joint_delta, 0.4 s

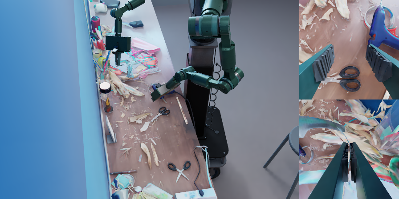R joints -67 76 64 -59 51 60 -43, 458 -122 136, 5 49 -87, 89 -42 -19, 4. L joints 100 102 -56 -73 19 39 -4, 227 121 76, 35 -41 -85, -77 -63 -1, 53. Torso joints 122. Base. Camera 319 1718 1577, -2 -72 -69, -100 3 0

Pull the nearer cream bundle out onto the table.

R500500500500500500500496 L434557489599613479331499 B500500500
